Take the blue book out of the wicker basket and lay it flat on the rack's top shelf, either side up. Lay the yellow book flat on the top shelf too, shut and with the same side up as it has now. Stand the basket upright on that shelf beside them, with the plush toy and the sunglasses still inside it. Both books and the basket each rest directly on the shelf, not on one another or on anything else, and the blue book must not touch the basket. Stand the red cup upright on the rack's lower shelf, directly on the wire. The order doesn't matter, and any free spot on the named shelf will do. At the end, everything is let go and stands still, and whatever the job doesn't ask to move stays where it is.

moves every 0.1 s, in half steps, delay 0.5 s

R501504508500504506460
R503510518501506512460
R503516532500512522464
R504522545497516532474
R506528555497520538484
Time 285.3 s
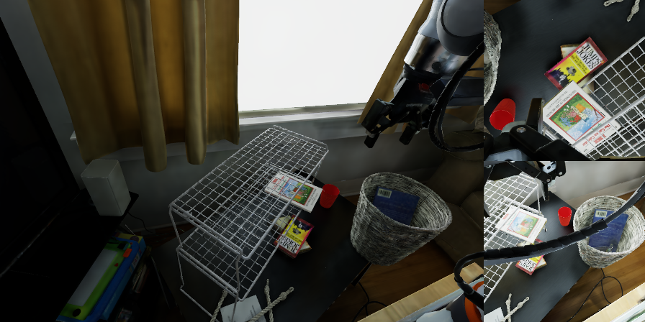C538 R583573358497600505403498477090e621483243

R507530565495522540494
R506536573493526540500
R506540579493526540500
R503542589491528537500
R500546594489530537500
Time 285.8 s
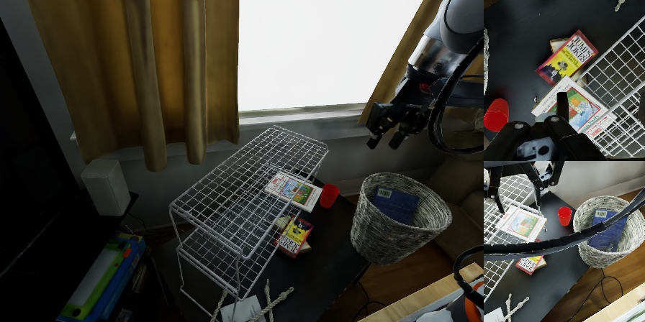C538 R584576363485599505402486485050e622481247

R502552598487532533500
R504558601487534531500
R506544579490524519500
R510548577491526515500
R510552579493530515500
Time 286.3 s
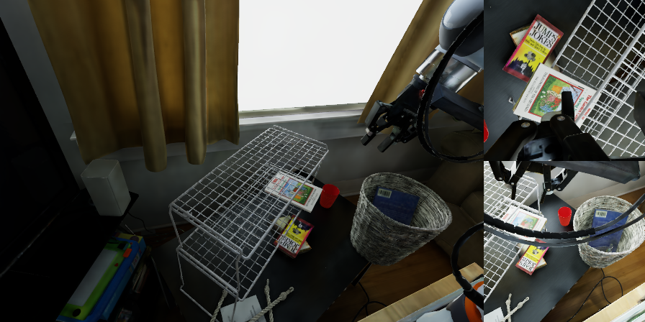C538 R585583374461592506408460504051e622476261

R507540565495524514500
R517552566493528511500
R522558570493534511500
R519546560495528508500
R529556561494530505500
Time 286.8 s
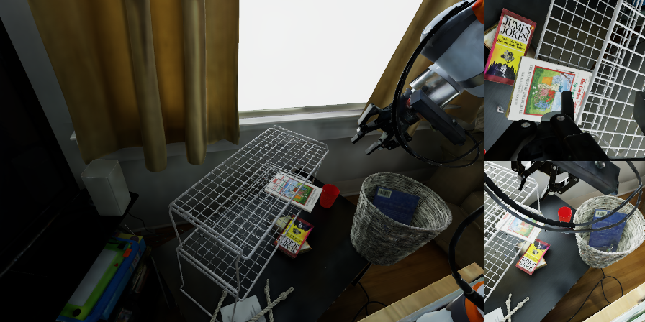C538 R586592387447585508419447526051e619473280

R533562561492536505500
R528550552496530504500
R540556551494532502500
R548560552494536502500
R543548544496530500500
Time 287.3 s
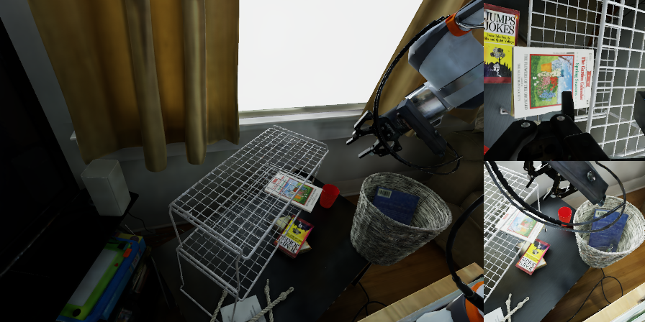C538 R589601395443581514430443543051e614473295

R553552542494534500500
R563554541494538498500
R557544537496532498500
R567546536494534498500
R573548536492538495500
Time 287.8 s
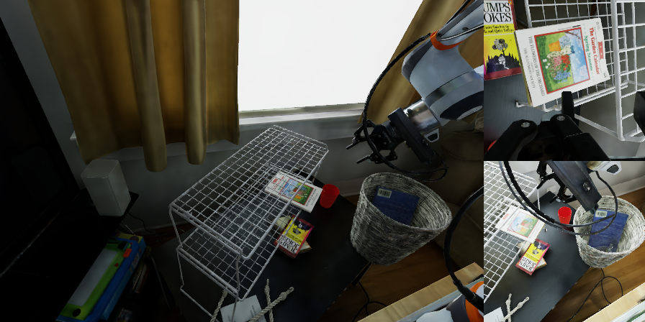C538 R594611402444579522444443561051e609476306

R565540533494534496500
R572542532492538495500
R578544532490542495500
R568536528492536495500
R574540526491538493500
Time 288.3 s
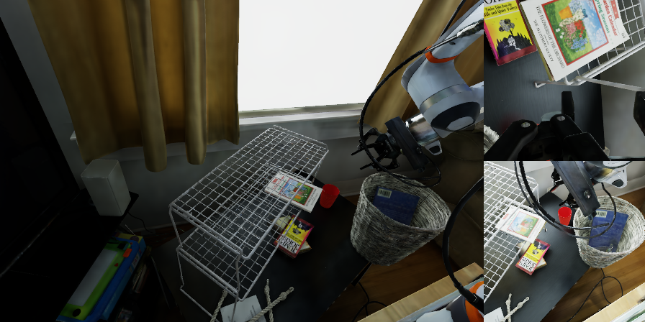C538 R604619406449581530458446573051e606479315

R582542527491542491500
R570534524493536493500
R576536522493538491500
R584538523491542489500
R571530520493536489500
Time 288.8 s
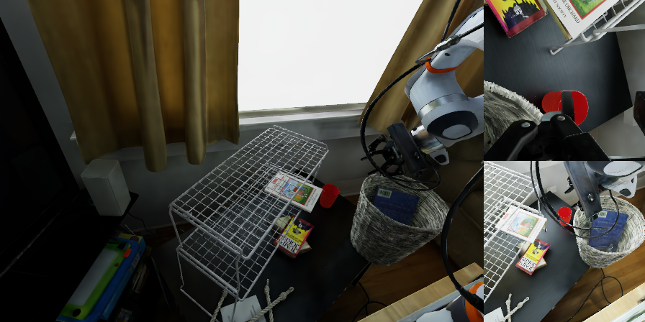C538 R616627409458584536474451583051e604483322

R575534518493540487500
R583536517493544485500
R565528515495534490500
R567530514493536487500
R569530512493540483500
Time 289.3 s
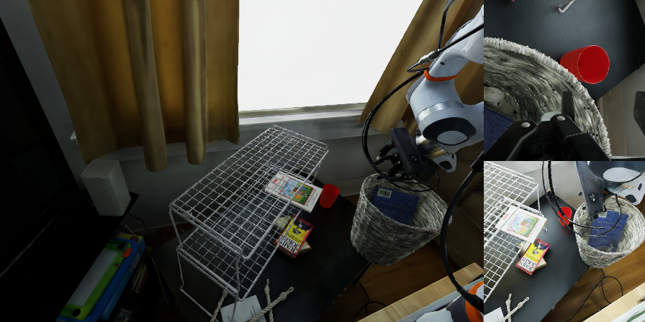C538 R629634411471587539491457590051e602487329

R559524511495534486500
R553526510497532484500
R546524508497530484500
R544522508497528484500
R531518509497522488500
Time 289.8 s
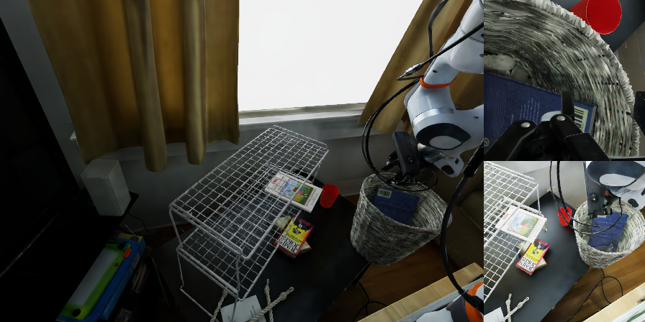C538 R641639411487591540508461592051e600491334

R527516510497518488500
R523514510499516490500
R521514510499514490500
R519514510499514490500
R519514510499514490500
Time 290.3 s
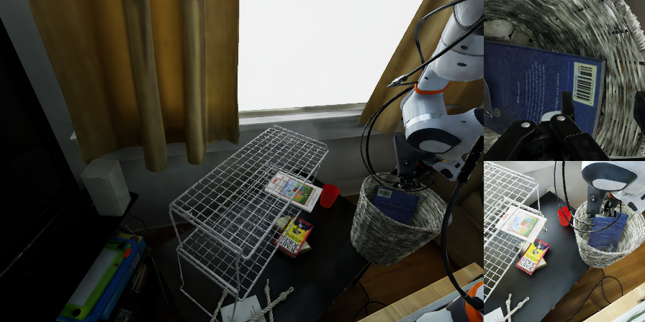C538 R649643411500592539520462590051e598496339

R519514510499514490500
R515510509501512492500
R509506509500508494500
R505502508500506496500
R503498508500504496500
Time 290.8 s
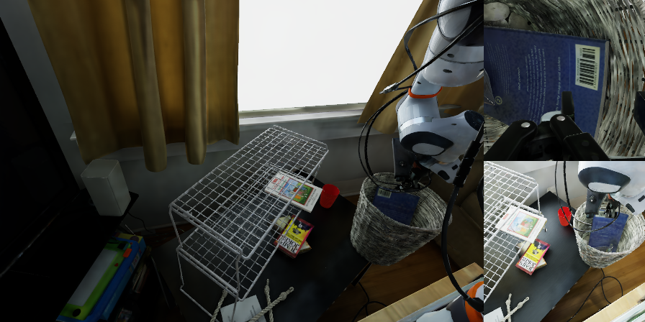C538 R653645411507592537524462589051e596499342

R503496508
R503496508
R502498506
hold
hold
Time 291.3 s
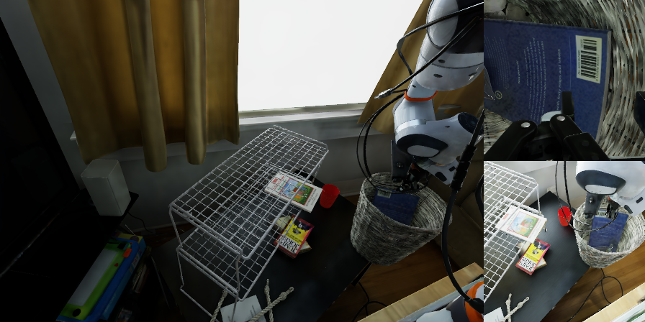C538 R654647411510592537526462589051e595501343

hold
hold
hold
hold
hold
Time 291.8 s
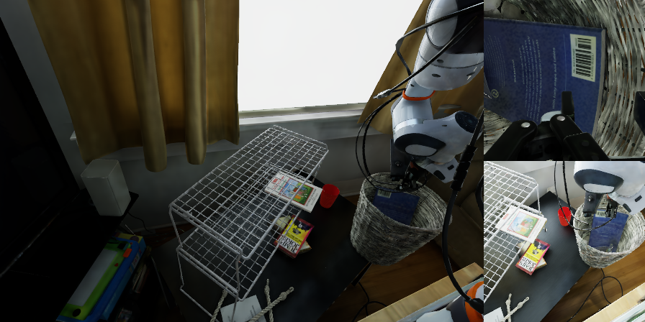C538 R655646412512592537527461588051e595502344

R509518507500504500500
R521536516500506500500
R530558527
R535574535
R529580535
R522580530
R512568523
R507556517
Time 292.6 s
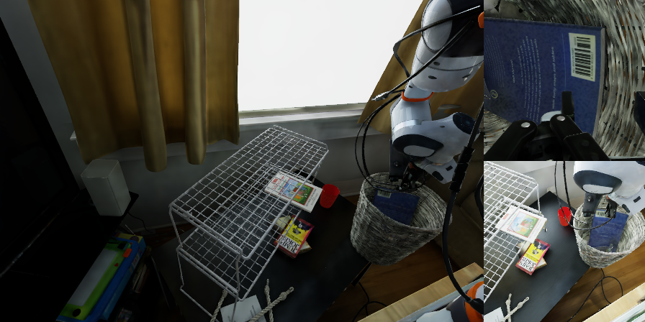C538 R656649413514592537529461587051e595505346

R503542514504496504500
R501534512504496504500
R501530510504494504500
R501528508504494504500
R502524506502494504500
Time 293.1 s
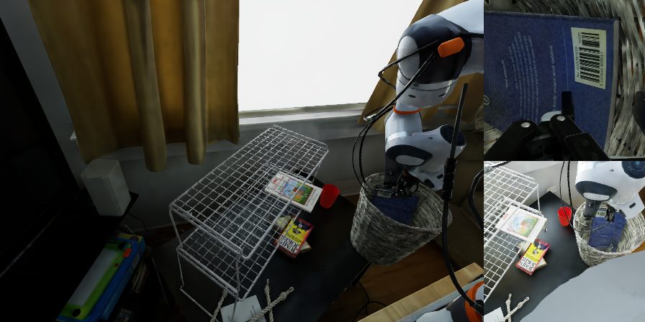C538 R660661417516592535531462587051e594516353

R502522504502494504500
R500518502502492504500
R498516502504492504500
R496514500498494506500
R496510496491494507500
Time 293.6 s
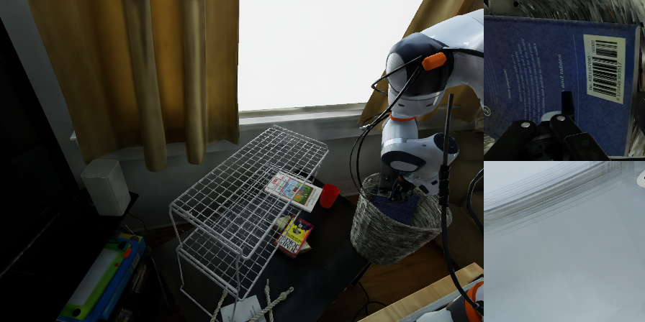C538 R660667417516592535531462587051e593521356

R493506489477494512500
R492502481466496517500
R486496475460498519500
R481492464456500520500
R476490450454500522500
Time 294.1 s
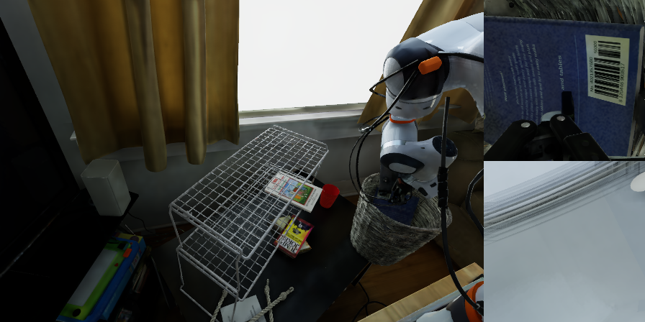C538 R660668417515593535531462587051e594522356

R475488438454502522500
R472484427456502520500
R472480425460502519500
R474476426465500515500
R474472426469500513500
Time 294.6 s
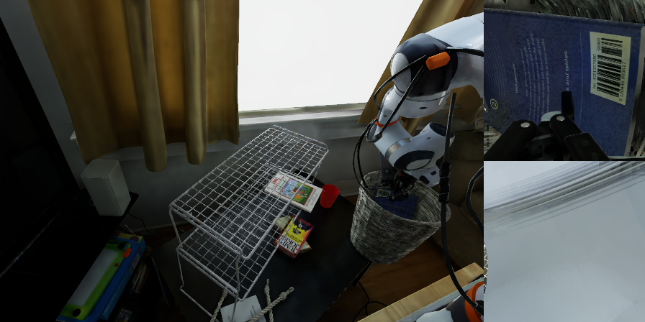C538 R660668417508598515531483594051e596521356

R474472430477500510500
R475472434481500508500
R475472434485500509500
R477472436487502509500
R477472438489502509500
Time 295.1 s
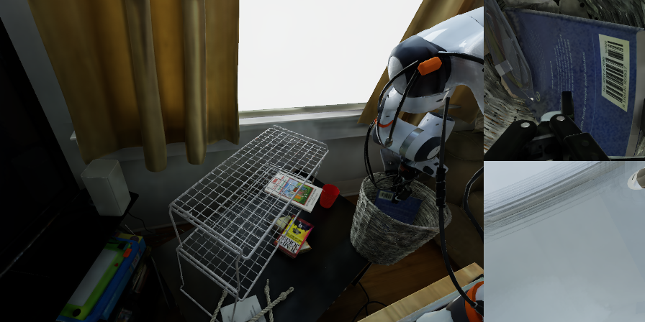C538 R657665409501600495532504595051e594520355

R479472440489502509500
R479472442489500509500
R478472446489500509500
R480474452491500509500
R482476456491500507500
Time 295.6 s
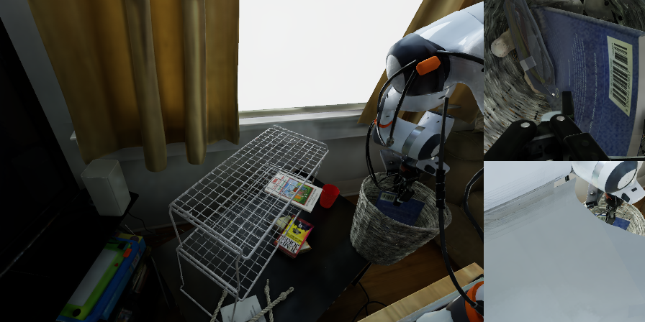C538 R656664405500600491532508594051e592518354

R483478460491500507500
R485480463491500507500
R485480465491500507500
R487480465491500507500
R486480471493500507500
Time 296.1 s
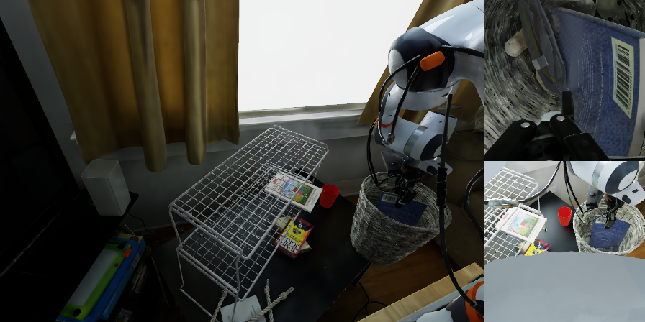C538 R655663402500599490532510594051e592516353

R490484481498502506500
R493490491
R496496498
hold
R504504504
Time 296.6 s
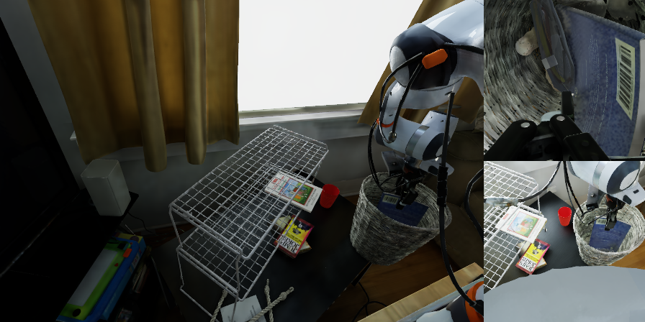C538 R654662398498599487531513594051e591514352

R504506504
R504506504
R504506504
R504506504
R504504504
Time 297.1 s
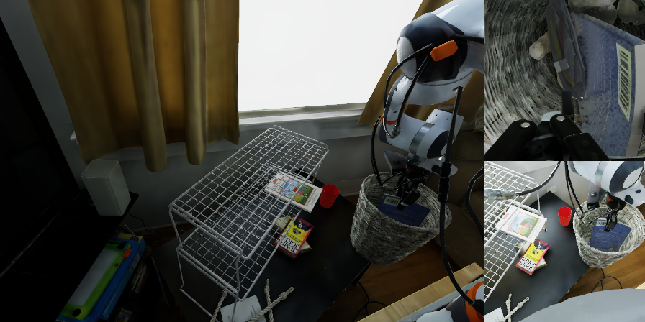C538 R652660397496599487532514594051e592512350

R504504504
R504504504
R504504504500498498460
R504506504500498498460
R504506502500498498460
R504506500498500498464
R502504500500500500473
R502502500500500500484
R500500500500500500490
R500500498500500500490
R500500498500500500490
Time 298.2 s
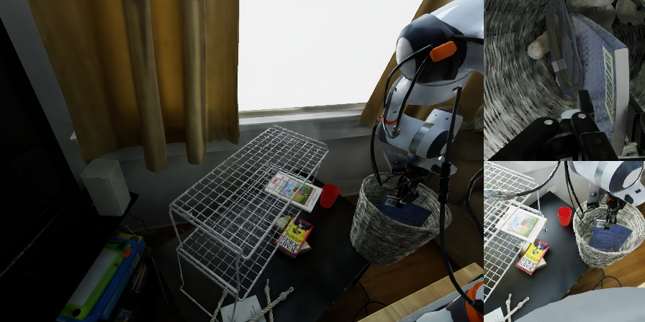C538 R653660397496599487532514594017e592512351

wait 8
R502476502
R502450504
R503416510
R501386514
R484354523502498506490
R468336527503494510490
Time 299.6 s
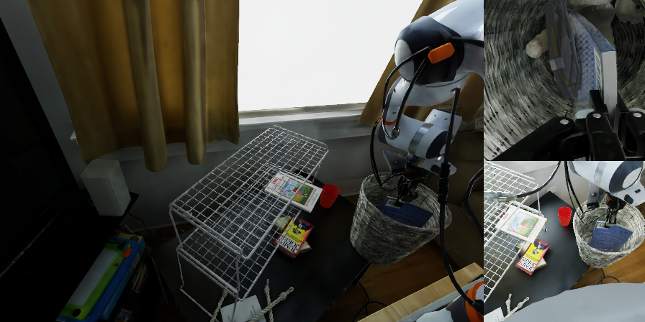C538 R653660397496599486531514594010e592512350

R457326531503488512490
R453324530503484512490
R455324530503478512490
R457326535505476510490
R459330541509474511490
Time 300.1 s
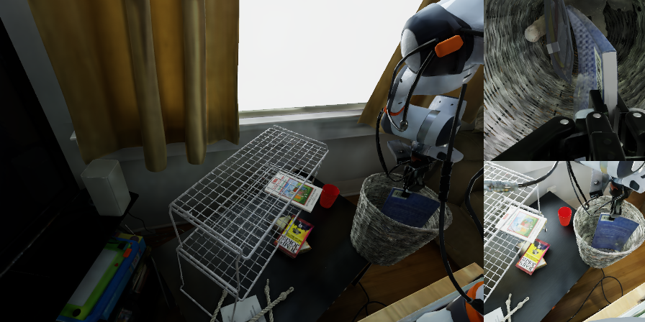C538 R656645401500599485529514595010e591505345

R456334545511474511490
R454346544515472511490
R454354544517472511490
R446362546523470516490
R438368549524470522490
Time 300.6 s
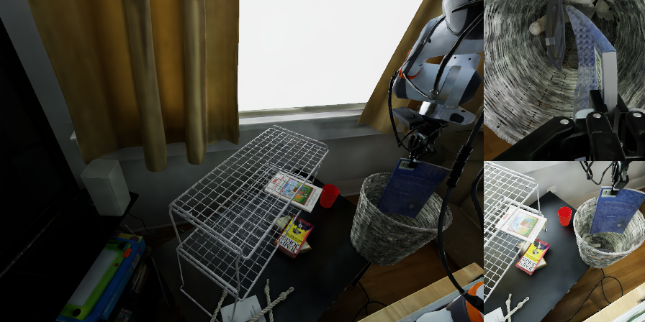C538 R651617408501599487515513598010e593491332

R427382554530468527490
R421394558534468529490
R413414559538470529490
R406430565540472529490
R419448554536478525490
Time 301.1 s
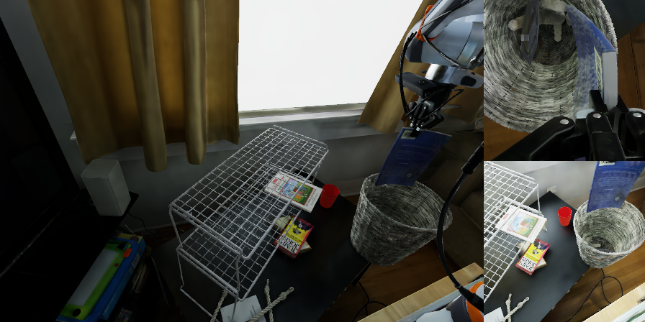C538 R645594419500600498498502600010e599482320

R417462551536480525490
R416468551538480525490
R424472542534482523490
R420472542536482523490
R416472543538480525490
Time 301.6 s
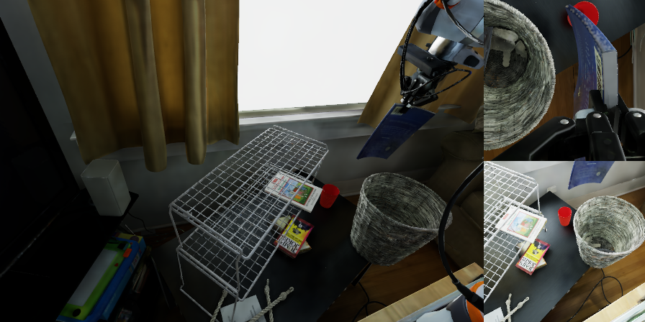C538 R633580430486598516483482597010e604478312

R429472536534484523490
R423472532536484521490
R419472531540484521490
R432474524535486519490
R426474518537486519490
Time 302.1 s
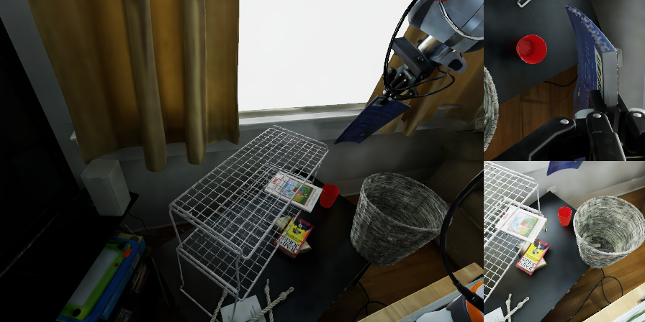C538 R619579438473591531476462589010e604477311

R422472516540484521490
R415470507546484524490
R416470499548484524490
R423470486548484524490
R430470474548484524490
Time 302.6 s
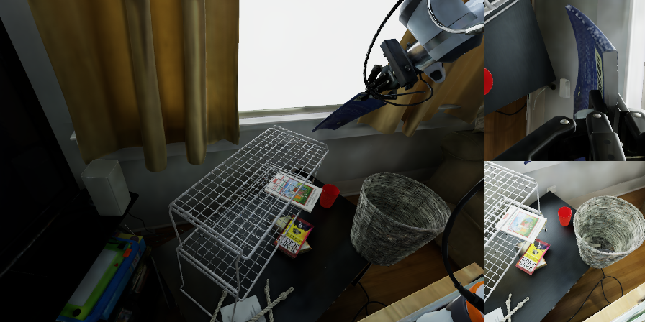C538 R606578444460581544474444579010e603477311

R439470461548484524490
R444468449548482526490
R457468436550482528490
R468468427554484531490
R479474418554486529490
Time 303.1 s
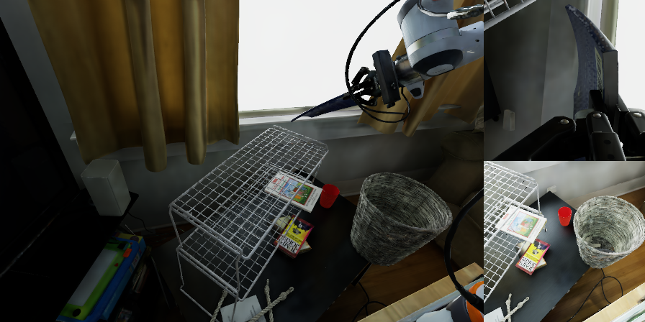C538 R590579444446562557475424560010e603477311

R487478413554488529490
R489486413550492524490
R491492417548494524490
R495488443539498517490
R494504455533500515490
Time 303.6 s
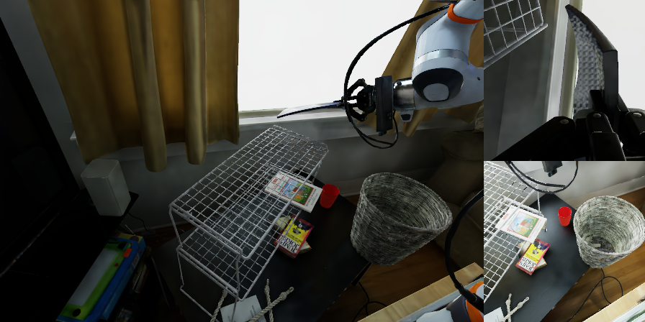C538 R582582433432539562481409536010e606476309

R493520463529500510490
R492524469525500508490
R494544475520500506490
R494554481516502505490
R491562483516502505490
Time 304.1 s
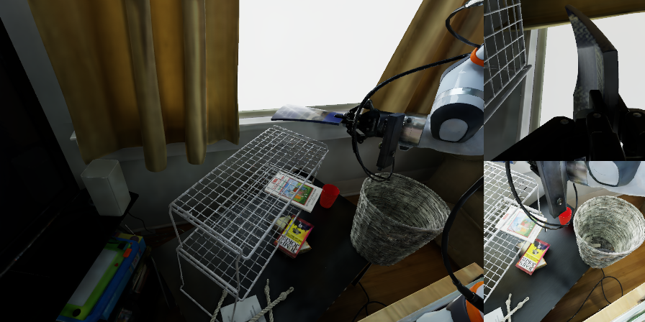C538 R578586417424517562491402516010e607477310

R489568487514500503490
R489564491514500503490
R492554499514502503490
R497534510514504503490
R502524520514504501490
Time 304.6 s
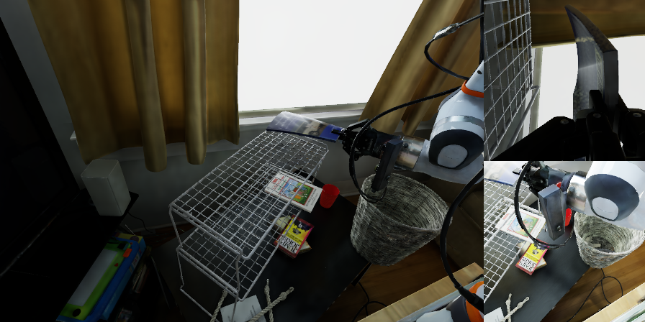C538 R575596408421510561494401509010e601482320

R508514527514504501490
R510508529514504501490
R510506529514506501490
R510502529514506501490
R510504527512506499490
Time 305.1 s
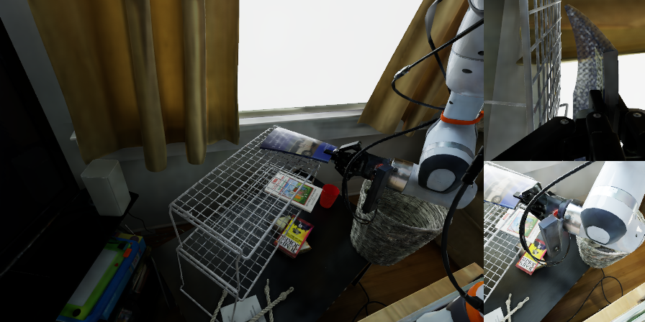C538 R571610402420509559495401509010e595491332

R510506525512506499490
R512510525512506497490
R512512525512506497490
R510510525510506497490
R510506523510504497490
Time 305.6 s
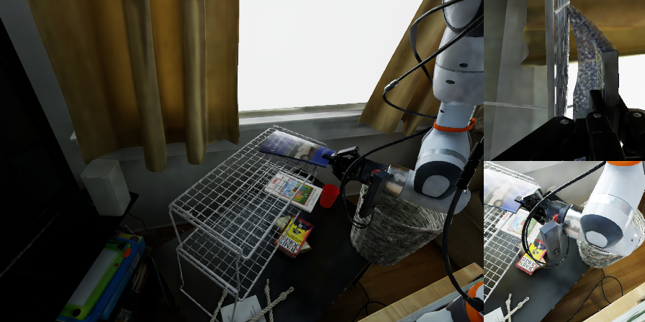C538 R571613403419508559496400508010e593495337

R510504523510504495490
R510504523510504495490
R510504523510504495490
R510504521510506495490
R510504519508506495490
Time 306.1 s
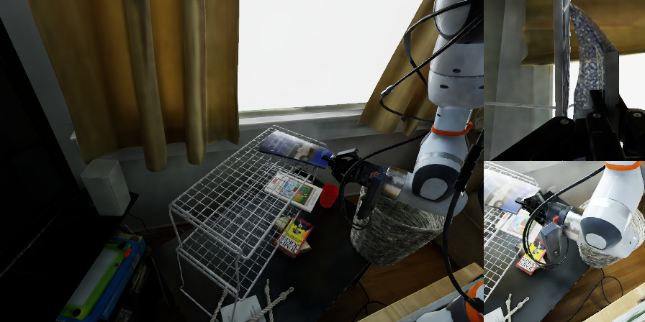C538 R571614403419506559498400508010e593497339

R509504513504504496490
R507502507
R506502504
R506502502
R504502500
